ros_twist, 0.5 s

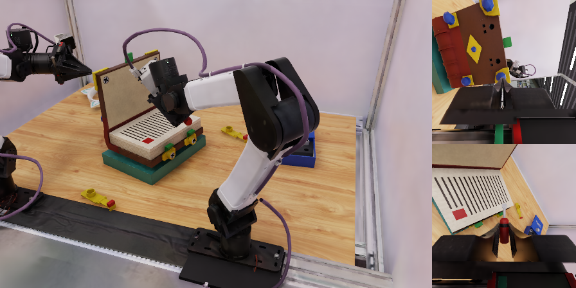R 260 -82 180, 80 41 -44, 60 -59 54, 21. L 259 180 270, 40 -92 -2, -22 -12 97, 0. Camera -556 -440 623, 81 26 -52, 30 -95 0

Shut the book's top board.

right_twist: {linear: {x: 0.035, y: -0.072, z: -0.091}, angular: {x: 0.23, y: 0.27, z: -0.28}}
right_gripper: {position: 0.000}
left_twist: {linear: {x: 0.024, y: 0.009, z: 0.004}, angular: {x: 0.28, y: -0.30, z: -0.14}}
left_gripper: {position: 0.000}
